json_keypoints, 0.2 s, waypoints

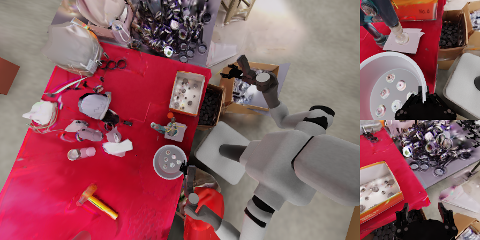R 455 -349 195, 80 -8 -59, -11 -99 -1, 70. L 306 288 77, 49 -54 -68, -81 -56 -14, 6. Camera 425 195 1119, 8 -11 -99, -80 -60 0
{"right": {"points": [358.4, -339.3, 265.5, 459.7, -304.1, 195.3, 450.1, -393.7, 194.3]}, "left": {"points": [246.5, 353.5, 158.6, 295.1, 280.8, 75.4, 316.5, 295.6, 79.2]}}

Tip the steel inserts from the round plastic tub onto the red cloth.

{"right": {"points": [358.2, -340.1, 265.1, 459.2, -303.3, 195.2, 450.8, -393.1, 194.1]}, "left": {"points": [247.4, 354.3, 174.8, 299.5, 282.9, 92.9, 315.7, 294.3, 95.8]}}
